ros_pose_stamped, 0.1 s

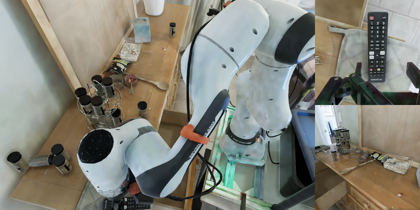R 338 453 398, -1 -1 -100, -41 91 0, 72. Camera 169 579 1074, 24 -60 -77, -93 -37 0
pose: {position: {x: 0.3383, y: 0.4532, z: 0.3979}, orientation: {x: 0.211, y: -0.978, z: 0.002, w: 0.008}}
gripper: {position: 0.0718}

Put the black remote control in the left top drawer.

pose: {position: {x: 0.3375, y: 0.4504, z: 0.3725}, orientation: {x: 0.208, y: -0.978, z: 0.003, w: 0.006}}
gripper: {position: 0.0721}
